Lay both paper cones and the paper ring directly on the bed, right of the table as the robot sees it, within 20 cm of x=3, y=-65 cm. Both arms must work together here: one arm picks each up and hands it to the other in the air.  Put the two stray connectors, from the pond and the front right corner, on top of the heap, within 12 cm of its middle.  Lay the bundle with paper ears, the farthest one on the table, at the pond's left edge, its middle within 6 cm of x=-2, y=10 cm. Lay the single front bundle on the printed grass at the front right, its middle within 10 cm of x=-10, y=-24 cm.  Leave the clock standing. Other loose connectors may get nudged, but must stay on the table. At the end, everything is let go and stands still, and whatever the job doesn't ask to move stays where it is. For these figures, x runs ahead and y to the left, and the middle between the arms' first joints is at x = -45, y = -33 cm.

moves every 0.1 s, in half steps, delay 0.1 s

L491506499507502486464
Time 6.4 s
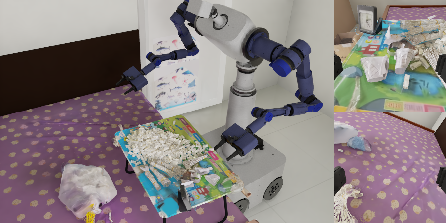C535 R433785719423537447437472572082e549765822 L564771553421535449446502584082e693759634

R501506503 L484516499515506471464
R501504503 L478510497513508470477
L476512496514508468493
R499504502 L476510496514508468500
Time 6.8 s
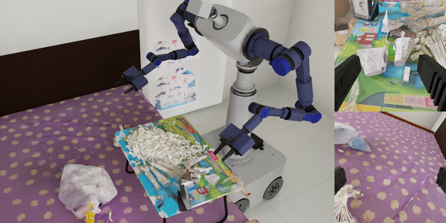C535 R433785719423537447437472572082e549764822 L561775551431558457450503586048e684766616

R499504502 L476508496514508468500
L478510497514508468500
L478510497513508470500
L478508497515508471500
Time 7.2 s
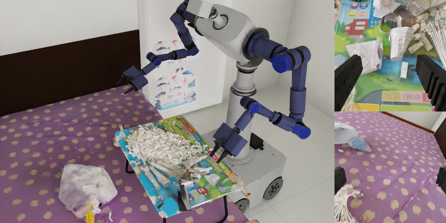C535 R433785719423537447437472572082e549764822 L556778551445577468455505589047e665772596

L478508497515508471500
L487504498508504481500
L488504499507504483500
L487510501510506478500
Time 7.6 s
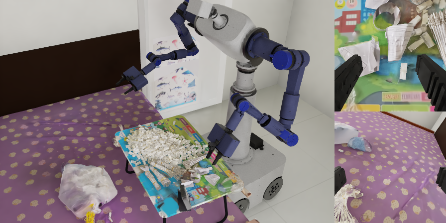C535 R433786719423537447437472572082e549764822 L553780550458588476459505591047e647772584

L486504500510506482500
L487506501510506482500
L490508500510506482500
L490506500508504484500
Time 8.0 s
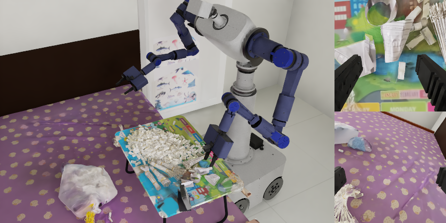C535 R433786719423537447437472572082e549764822 L550781549470594484462504593047e635770578

L492506502507504486500
L493506503506504487500
L493506503506504487500
L494506501506504487500e479484474
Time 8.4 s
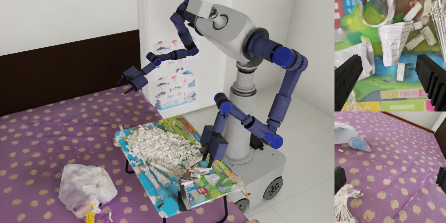C535 R433786719423537447437472572082e549764822 L548782549480597489464503593047e627767574

L496504502505504489500e486484471
L497504501504504491500
L496506502507504490500
L498504503504502493500
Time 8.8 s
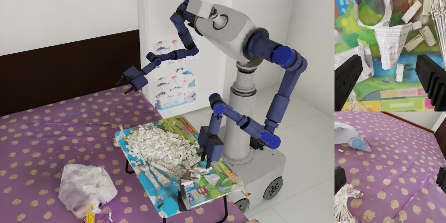C535 R433786719423537447437472572082e549764822 L547783549487599493466502594047e623764570

L498502503503502495500
L498504503504504491500e492484476
L496504502505504489500e491480470
L497506501505504489500
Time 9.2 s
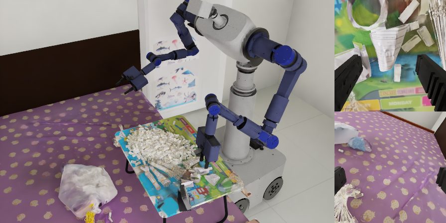C535 R433786719423537447437472572082e549764822 L546783549492600496468502595047e620762567

L497506501506504492500
L497504501506504492500
L496504502504502491500e490482479
L499504502503502495500e499486480
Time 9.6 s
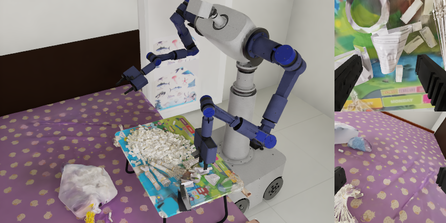C535 R433786719423537447437472572082e549764822 L544784549499600499469501595047e617760564

hold
L503502502
L504502505
L504502505
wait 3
L503512499498496499500
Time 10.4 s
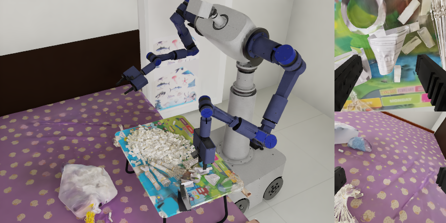C535 R433786719423537448437472572082e549764822 L544784549499600500469500595047e617759563

L507524497498492499500
L508524498501492498500
L504524501
L500526500e521498487
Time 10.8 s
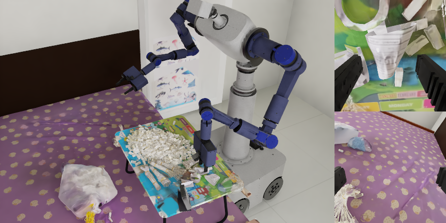C535 R433786719423537448437472572082e549764822 L545789549500600500466500594047e619759563

L500524500e523496484
L501518498
L500514500
L500506500500500500460
